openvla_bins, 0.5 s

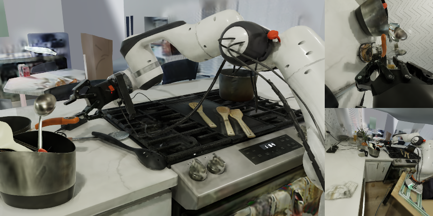R -292 7 948, -73 45 -52, -30 -89 -35, 44. Camera 459, 0 -95 -32

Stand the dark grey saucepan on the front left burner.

87 154 102 128 128 128 132
